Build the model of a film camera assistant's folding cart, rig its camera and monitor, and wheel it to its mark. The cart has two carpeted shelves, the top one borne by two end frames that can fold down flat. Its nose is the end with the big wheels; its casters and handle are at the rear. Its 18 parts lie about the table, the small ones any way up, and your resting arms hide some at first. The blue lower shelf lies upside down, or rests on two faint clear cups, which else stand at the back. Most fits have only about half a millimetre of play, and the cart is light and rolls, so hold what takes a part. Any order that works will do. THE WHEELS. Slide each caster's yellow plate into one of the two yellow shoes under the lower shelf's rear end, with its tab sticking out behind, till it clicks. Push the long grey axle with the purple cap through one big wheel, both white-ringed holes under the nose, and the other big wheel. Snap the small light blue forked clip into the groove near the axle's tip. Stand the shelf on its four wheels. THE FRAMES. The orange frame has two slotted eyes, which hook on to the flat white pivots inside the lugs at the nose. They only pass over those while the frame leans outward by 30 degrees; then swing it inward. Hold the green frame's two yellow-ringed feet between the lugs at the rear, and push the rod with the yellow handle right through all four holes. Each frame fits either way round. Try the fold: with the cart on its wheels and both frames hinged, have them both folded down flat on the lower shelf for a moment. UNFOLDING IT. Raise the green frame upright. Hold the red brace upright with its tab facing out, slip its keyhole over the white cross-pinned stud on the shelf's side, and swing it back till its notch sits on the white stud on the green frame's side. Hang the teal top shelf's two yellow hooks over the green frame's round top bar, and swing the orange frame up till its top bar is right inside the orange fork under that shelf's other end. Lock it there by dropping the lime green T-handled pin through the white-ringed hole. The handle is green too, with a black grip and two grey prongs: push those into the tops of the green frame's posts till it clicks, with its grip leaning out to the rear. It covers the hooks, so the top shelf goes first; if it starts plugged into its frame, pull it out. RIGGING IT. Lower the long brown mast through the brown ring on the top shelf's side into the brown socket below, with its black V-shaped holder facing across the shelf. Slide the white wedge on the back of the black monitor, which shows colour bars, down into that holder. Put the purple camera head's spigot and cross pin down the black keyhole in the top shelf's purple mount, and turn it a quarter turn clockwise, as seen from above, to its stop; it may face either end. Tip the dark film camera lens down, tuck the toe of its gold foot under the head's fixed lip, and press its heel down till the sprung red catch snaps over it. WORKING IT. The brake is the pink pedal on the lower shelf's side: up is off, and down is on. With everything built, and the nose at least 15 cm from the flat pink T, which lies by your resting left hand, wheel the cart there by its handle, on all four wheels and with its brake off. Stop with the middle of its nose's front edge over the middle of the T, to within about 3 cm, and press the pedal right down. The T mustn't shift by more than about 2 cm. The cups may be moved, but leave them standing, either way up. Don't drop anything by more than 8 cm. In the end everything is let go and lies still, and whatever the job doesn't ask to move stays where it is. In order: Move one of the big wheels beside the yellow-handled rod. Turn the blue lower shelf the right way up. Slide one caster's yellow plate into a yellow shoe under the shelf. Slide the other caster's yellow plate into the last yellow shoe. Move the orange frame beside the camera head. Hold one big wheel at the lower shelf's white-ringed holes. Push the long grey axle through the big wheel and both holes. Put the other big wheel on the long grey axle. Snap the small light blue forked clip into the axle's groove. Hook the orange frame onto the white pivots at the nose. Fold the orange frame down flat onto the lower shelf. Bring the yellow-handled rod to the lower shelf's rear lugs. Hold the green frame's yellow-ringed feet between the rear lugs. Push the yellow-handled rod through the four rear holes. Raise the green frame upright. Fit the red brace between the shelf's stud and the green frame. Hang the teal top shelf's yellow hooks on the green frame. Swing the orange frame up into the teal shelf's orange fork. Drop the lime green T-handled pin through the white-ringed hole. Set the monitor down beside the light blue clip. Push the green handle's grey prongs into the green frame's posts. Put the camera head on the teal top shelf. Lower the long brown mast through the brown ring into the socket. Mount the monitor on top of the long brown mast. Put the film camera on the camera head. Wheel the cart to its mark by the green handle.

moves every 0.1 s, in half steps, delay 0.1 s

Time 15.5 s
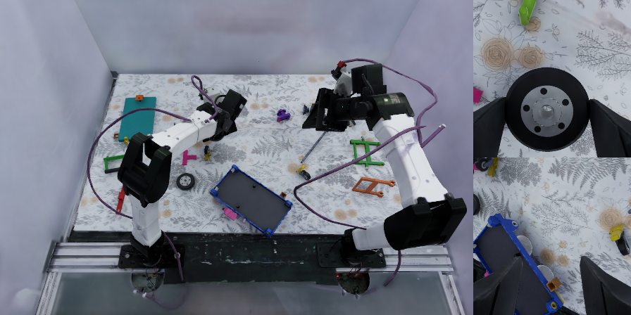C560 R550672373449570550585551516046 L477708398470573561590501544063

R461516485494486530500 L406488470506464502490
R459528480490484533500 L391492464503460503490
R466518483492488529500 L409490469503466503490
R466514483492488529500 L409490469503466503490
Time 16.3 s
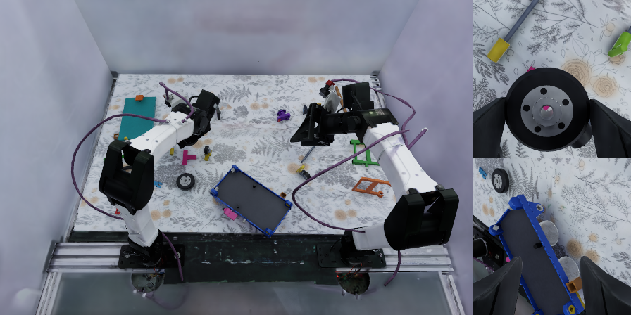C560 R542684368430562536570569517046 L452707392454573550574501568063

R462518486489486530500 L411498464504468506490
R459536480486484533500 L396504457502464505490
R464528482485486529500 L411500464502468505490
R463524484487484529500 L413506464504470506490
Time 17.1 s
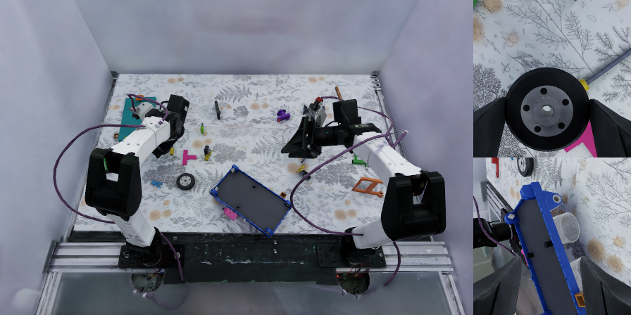C560 R535696364416549523552584513046 L428712383442574534553503585063

R456520476488480534500 L454546486508492506490
R453528473485478535500 L451564483507494505490
R448542469481476540500 L455564487507496505490
R450538470483476540500 L468548499509498504490
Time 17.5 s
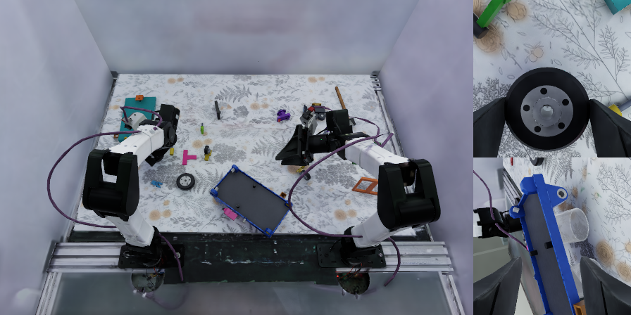C560 R530703362409539515541591510046 L422721380440574531550504587063

R455526472486478538500 L484534506510500502490
R462514477489480535500 L489530504506500502490
R467502481495480533500 L490530498
R470502483495482531500 L492530492
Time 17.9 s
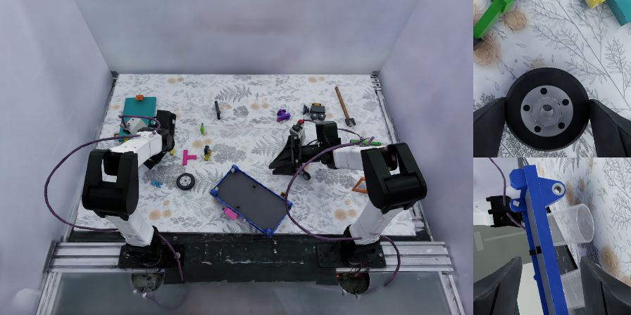C560 R525710359404527507528596505046 L421724383440572536550499586063

R474502480493482525500 L490528487
R478500480495484522500 L490526487
R484492482497486518500 L491522485
R486492483495486515500 L491520485
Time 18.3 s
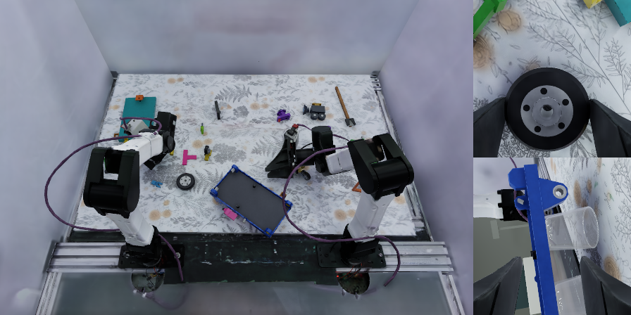C560 R522712358402519502519598504046 L421726383440572536550499586063

R486498481494488513500 L492518483
R487502479493486512500 L492516483
R486508477493486512500 L490516483
R489504480493488510500 L490516483
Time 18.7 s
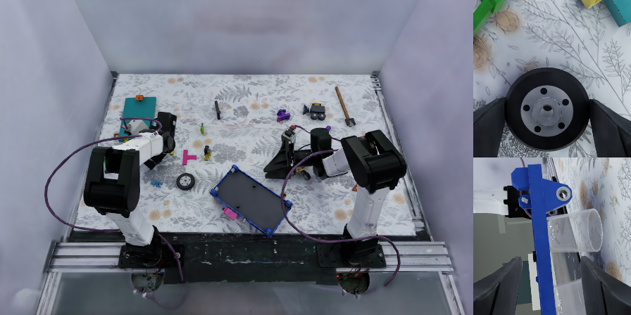C560 R521713358401514500514599503046 L421726383440572536550499586063

R493498482494490508500 L492514483
R496492483496490505500 L493508491
R497492486497492503500 L496502498
R496496485495492502500
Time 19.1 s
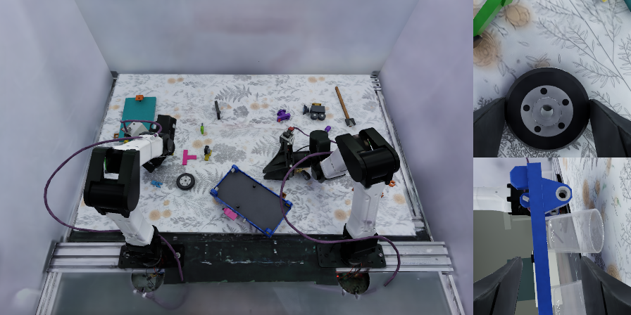C560 R520714357401512499512599502046 L420728381440572534550501586063

R497496486495492502500
R497496486497492503500
R498498490497494501500
R500500496
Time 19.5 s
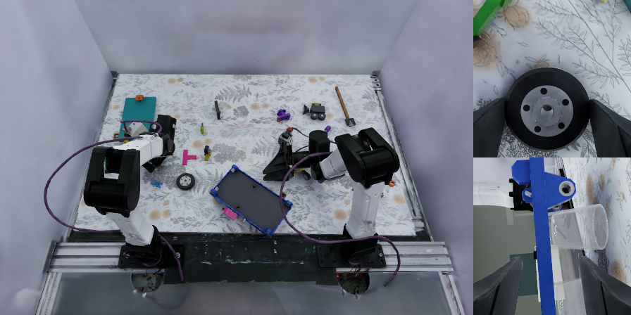C560 R520713356401511496511599501046 L420728381440572534550501587063

hold
hold
hold
hold
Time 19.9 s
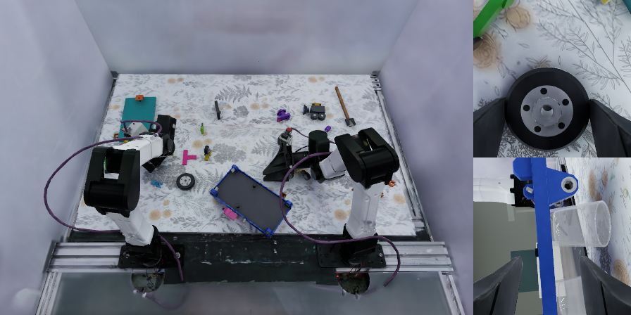C560 R520713355401510495510599501046 L420728381439572534550501587063

hold
hold
hold
hold
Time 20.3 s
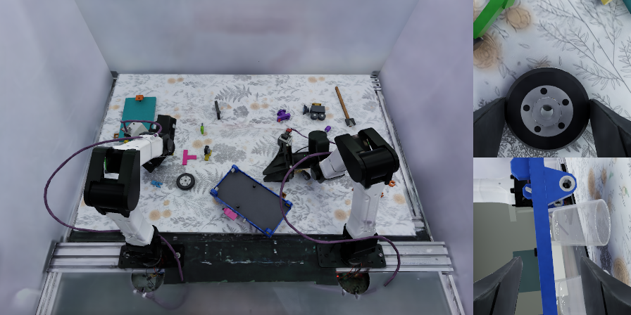C560 R520713355401511495511599499046 L420728381439572534550501587063

hold
L500500500500500500516
L500500500500500500516
L500500500500500500515
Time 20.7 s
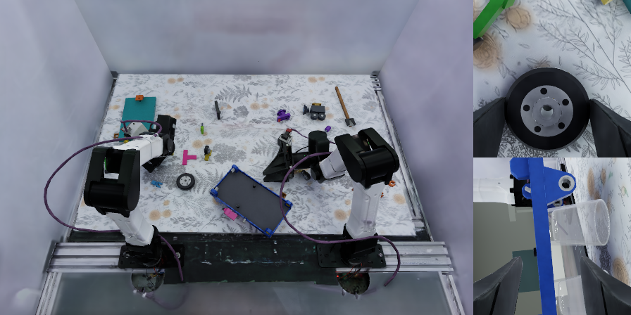C560 R520713355401511495511599500046 L420728381439572534550501587076

hold
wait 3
L503492497
L509484495
L515472491
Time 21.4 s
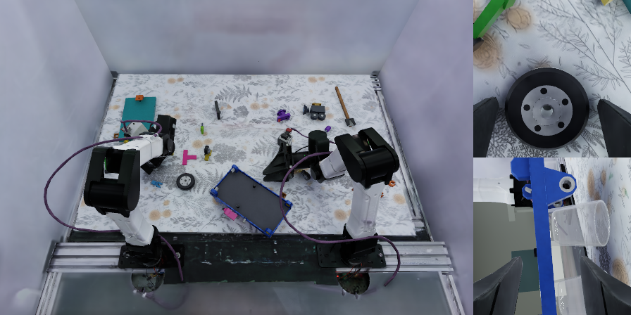C560 R520713355401511495511599500046 L420728381439572534550501587078

L520460489
L524448491
L527442494507500499500
L523452497507500499500
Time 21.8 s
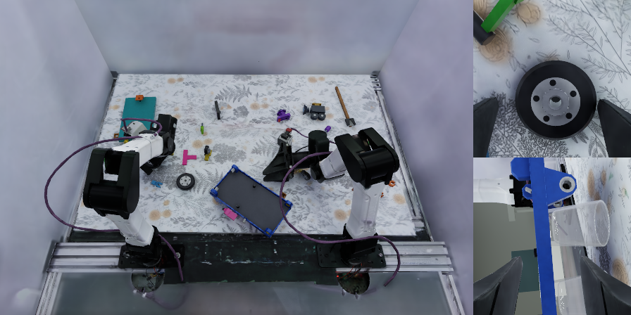C560 R520713355401511495511599500046 L421725379439572533550504587078

L517468496505498498500
L512478498
L511482500
L512480503507500499500
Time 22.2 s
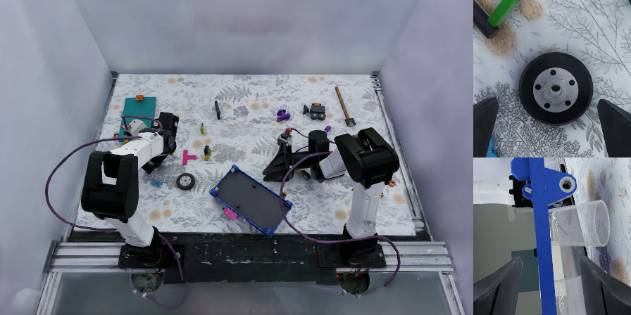C560 R520713355401511495511599501046 L422723378438572532550504587078

L511480505507500499500
L510482507507500499500
L507486505
L503492503
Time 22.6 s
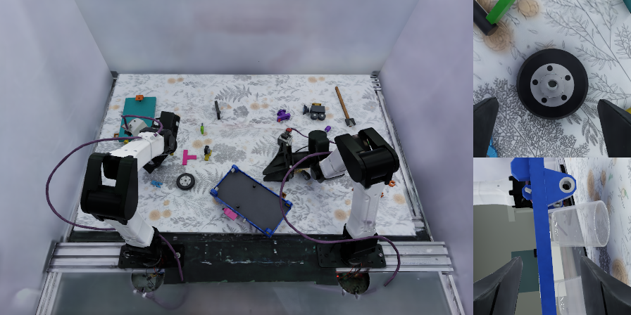C560 R520713355401511495511599501046 L423721379439571534550501587078

hold
hold
hold
hold
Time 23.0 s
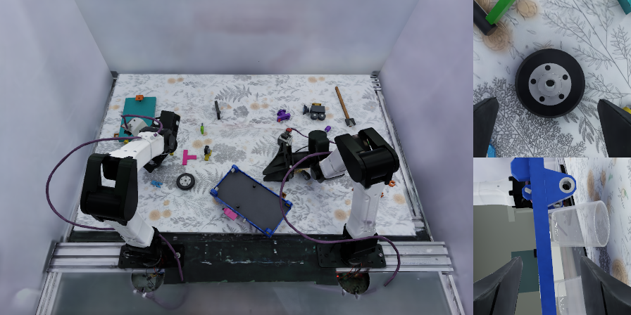C560 R520713355401511495511599501046 L423720379439571534549501587078

R491498490
R483496479501500503500
R474496469
R470496459498498504500
R477502462495498502500
R482504466493500501500
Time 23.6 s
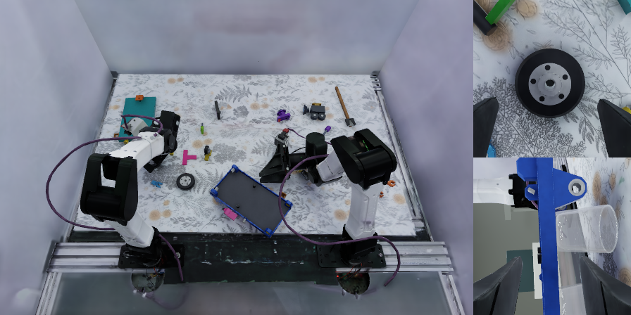C560 R516712352401509494509599505046 L423720379439571534549501587078

R486506472493502501500
R488506468492502499500
R490506472492502499500
R491506474492502499500
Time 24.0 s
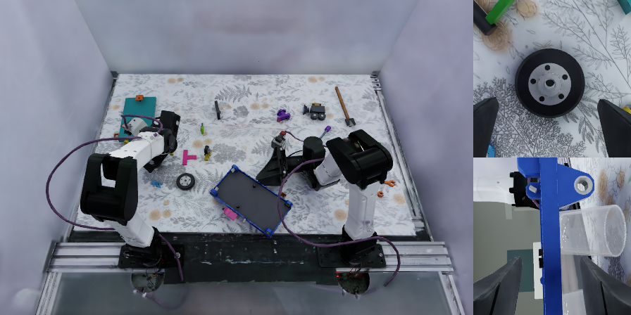C560 R514712350401509495508600504046 L423720379439571534549501587078

R491504474494500499500
R490504472494500499500
R490504472494500499500
R495506476492500499500
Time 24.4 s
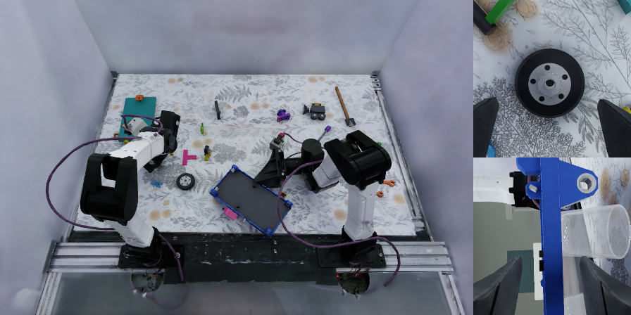C560 R512712348400508495508600505046 L423720379439571534549501587078

R497506481492500499500
R500506485493500497500
R501506483493500497500
R501508483493500497500
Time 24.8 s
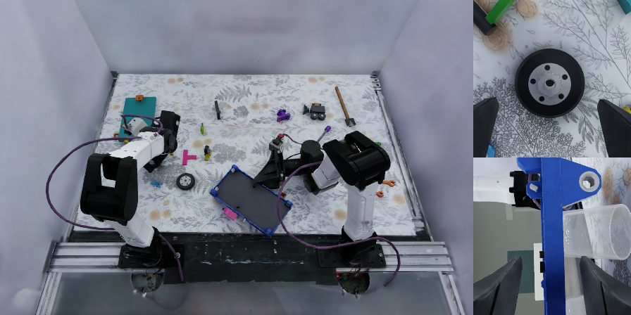C560 R512711348400508495508600505046 L423720379439571534549501587078

R501508483493500497500
R500504485492500499500
R500502491
hold
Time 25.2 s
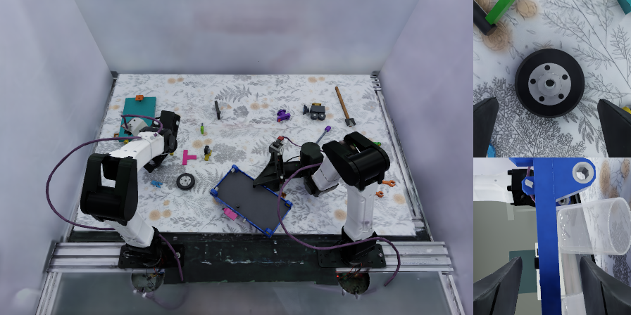C560 R512713346401509495509600501046 L423720379439571534549501587078

hold
hold
hold
R502500501502500501460
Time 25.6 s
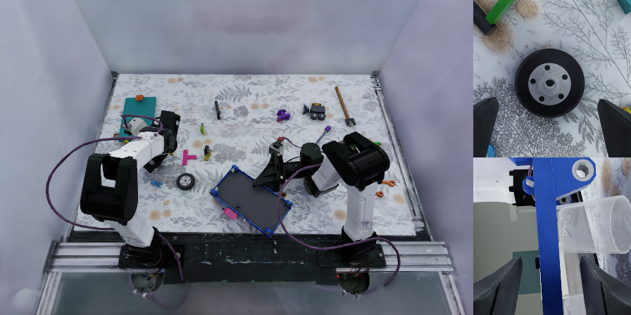C560 R512712346401509495509600501046 L423720379439571534549501587078

R500500500502500501460
R500502500500500500466
R503508499499500497482
R503508499497500497482
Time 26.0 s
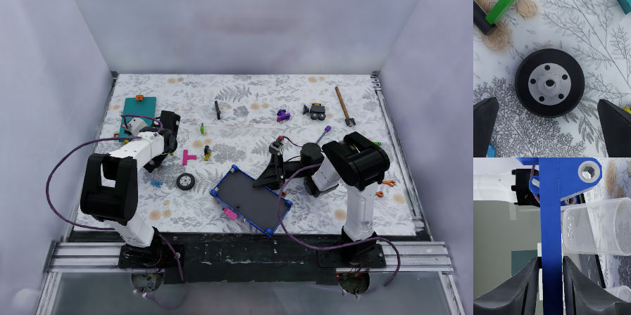C560 R512711346400508495507600502018 L423720379439571534549501587078

R503508499497500497482
R503508499
R502508501
R503508499
R503508499
R502506501
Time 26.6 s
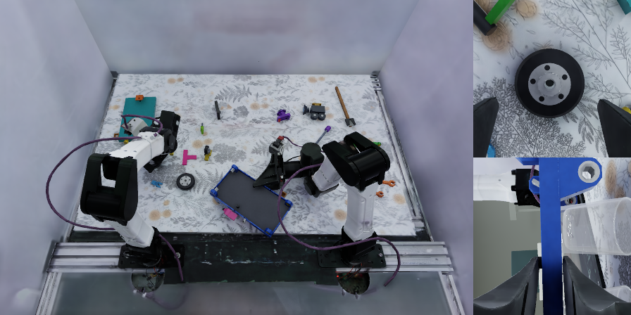C560 R512711346400508495508600502018 L423720379439571534549501587078

R500506500
R500506500
R500506500
R500506500
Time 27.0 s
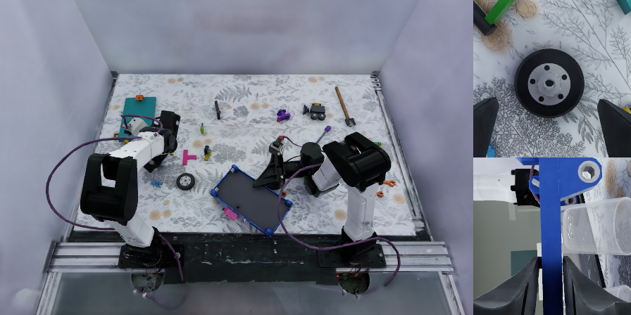C560 R512711346400508495508600502018 L423720379439571534549501587078

R500506500
R502506501
R500506500
R500506500
R500490500 L503484497500500500495
R502474501 L509466493500500500495
R502452501 L519426486
R501434503 L526394476498502499500
R507428525503506503490 L536390463494510498500
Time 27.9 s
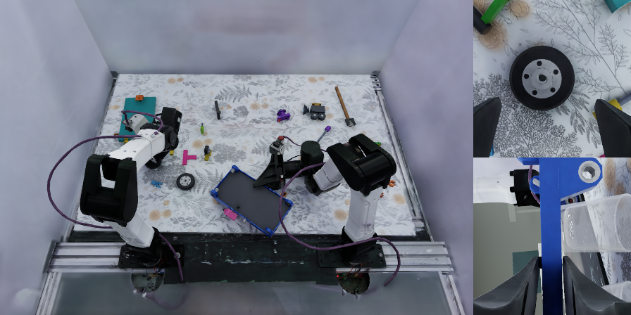C560 R512709345401512495512599499018 L427712380440571537552499586074

R512428549505514504490 L540406448489520495500
R510440557506516507490 L532448442484522497500
R513446580508522506490 L532480442477528497500
R514450593512526507490 L537496449476536494500
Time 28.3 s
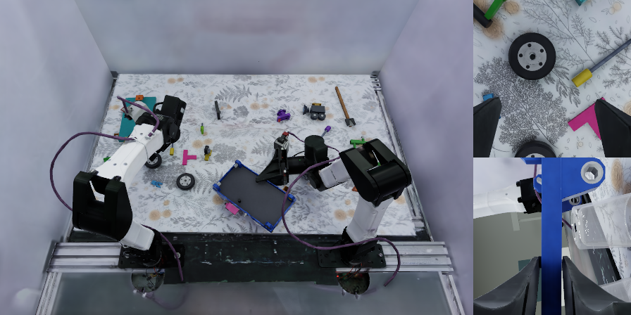C560 R515706350401514501514599495018 L432698377444571543559497581074

R514450589514524508490 L538500458479534493500
R516450599514526508490 L543502460480538491500
R517454601512528507490 L543508460481542489500
R515458591512524507490 L540514463480538491500
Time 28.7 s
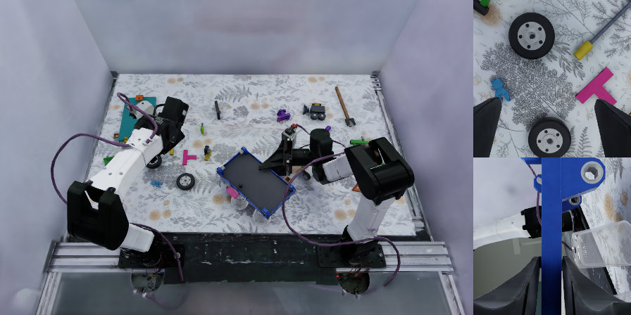C560 R518705361402516514515599494018 L438696374453574548571500570074

R518458599512528507490 L541518461482542492500
R521458603509528508490 L543522460482544492500
R518454595511526509490 L541526461482540492500
R521452603511528509490 L543522466484542491500
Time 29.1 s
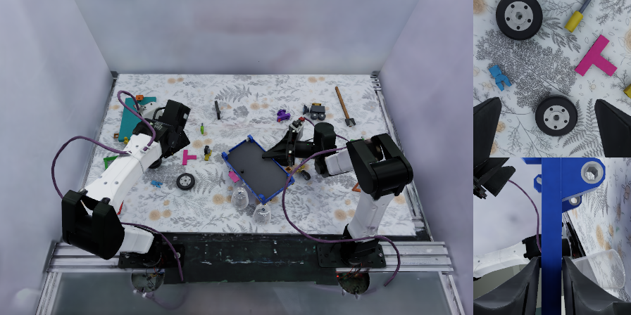C560 R522706373405518527516598492018 L444696370464578551583501556074

R520450605511530509490 L547520468487544490500
R517448597511526509490 L543520471489540491500
R521446603511530509490 L548518470491544492500
R524444606511532509490 L549516471491546490500
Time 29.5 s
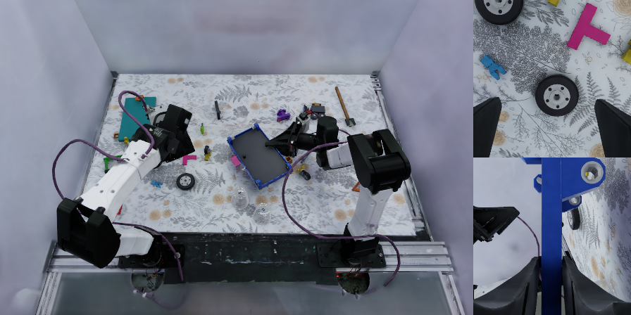C560 R525707384410520539517598490018 L449696367475580554591501540074

R520444596512528512490 L544518473491542492500
R518444590512526512490 L548516470491546490500
R517442581512522512490 L553516468493550491500
R509438565514516513490 L561518465493558491500
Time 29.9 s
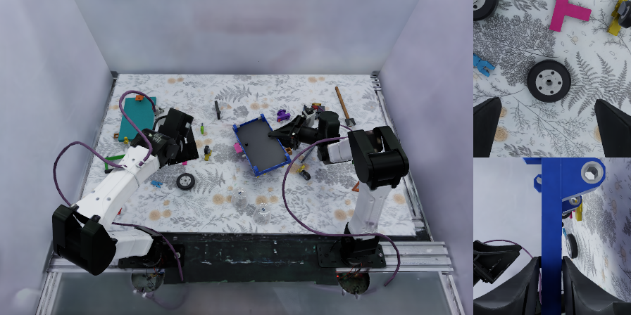C560 R528709394416523549518597487018 L455696364488582556598499522074

R506434551516510513490 L563516464495562491500
R501434538516506513490 L565514465498562490500
R498436530516504513490 L563514464500562491500
R498434530518504514490 L565514465500564489500
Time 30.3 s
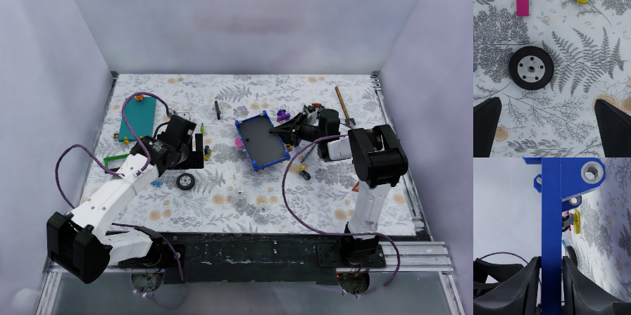C560 R529709397418524551519597485018 L464697359505582557600497495074

R498432530520504515490 L564512467502564490500
R499434528518502514490 L564512467502564490500
R499444522519502512490 L565512465504564491500
R499458513516500509490 L565512465507564490500
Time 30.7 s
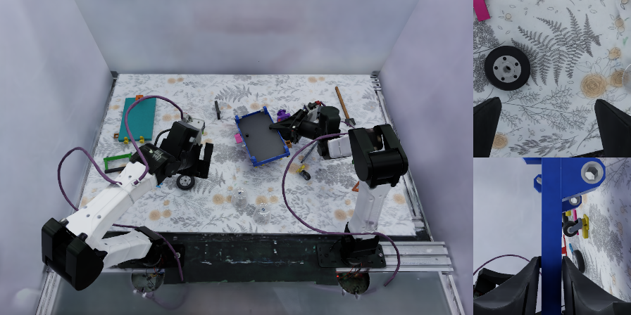C560 R529704400418520553515598487018 L472697354522580555595496468074

R498470504513500506490 L565510465509564489500
R497480501511498505490 L565508465509564489500
R498486499508498501490 L567506466512564488500
R499492497506498501490 L567506466512564488500
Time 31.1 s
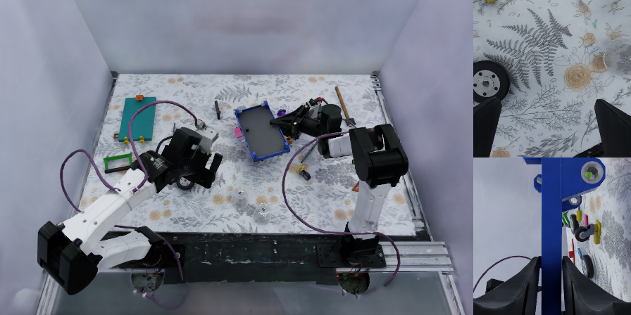C560 R529701401418515555512599491018 L479697350538577551583497444074

R499498497 L568510464512564488500
L569510462512564488500
L571514461513564486500
L569524462512556488500
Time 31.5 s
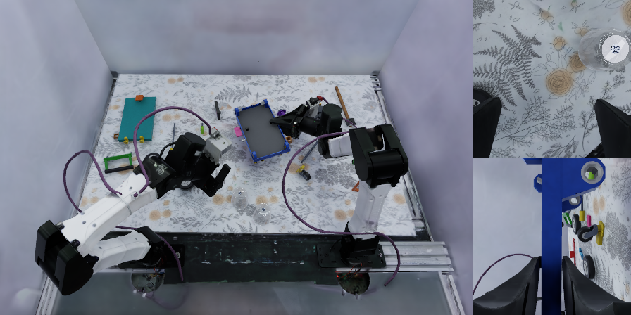C560 R529700401417514554512599493018 L487698345552573544565499424074

L563530464510546487500
L556530467507536488500
L548526475505528489500
L538518482502522490500
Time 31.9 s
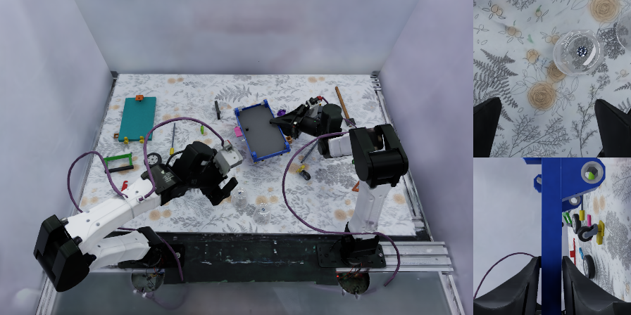C560 R529700401417514554512599493018 L494702340560570538551502414074

L532520486500516491500
L526524485497512492500
L523530482494512493500
L521530481494510493500
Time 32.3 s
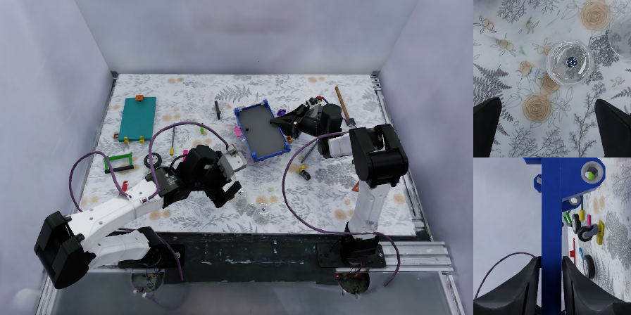C560 R529700401417514554512599493018 L497703340563568537548503412074

L521528483494508493500
L521528483494508493500
L517522486493506495500
L514518488493504495500
